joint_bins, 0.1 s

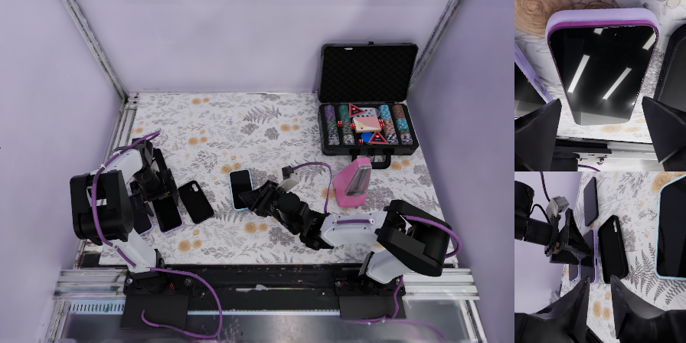R joints 61 86 29 42 19 63, 222 51 142, 73 65 -23, 21 -53 -82, 22. L joints 9 97 57 -53 2 -16, 233 326 34, -3 -5 -100, 42 -91 3, 82. Camera -171 6 965, 50 1 -87, 1 -100 -1

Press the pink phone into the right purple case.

128 128 128 128 128 128 66 128 127 127 129 128 128 121
